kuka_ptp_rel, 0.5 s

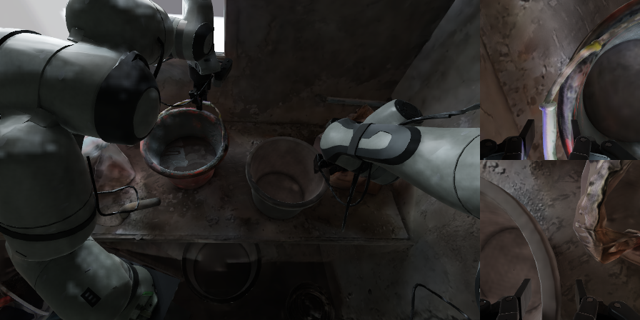R joints 19 1 -5 -139 20 150 -22, 510 -162 167, 15 20 -97, 30 -94 -15, 50. L joints -16 20 19 -103 -6 118 94, 620 317 212, -8 1 -100, -100 0 8, 42. Camera -8 1 847, 56 14 -82, 30 -95 5

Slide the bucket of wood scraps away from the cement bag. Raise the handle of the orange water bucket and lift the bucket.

R: PTP_REL {A1 0.01, A2 -0.03, A3 -0.05, A4 0.00, A5 -0.03, A6 -0.08, A7 -0.02}
R: GRIP(10.2)
L: PTP_REL {A1 0.03, A2 0.12, A3 0.00, A4 0.11, A5 -0.04, A6 0.00, A7 0.06}
L: GRIP(2.0)
